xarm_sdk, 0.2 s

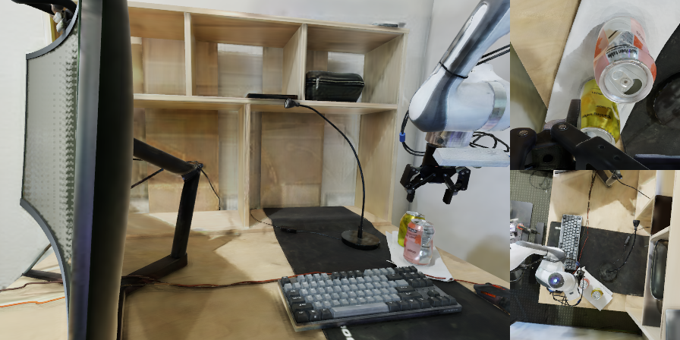R 588 -185 188, 25 -7 -97, 29 96 0, 88. Camera 18 385 363, 98 -16 -14, -16 -99 2
arm.set_servo_cartesian([587.8, -185.2, 187.9, 179.8, 15.2, 163.0])
arm.set_gripper_position(850)

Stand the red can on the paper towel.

finish()
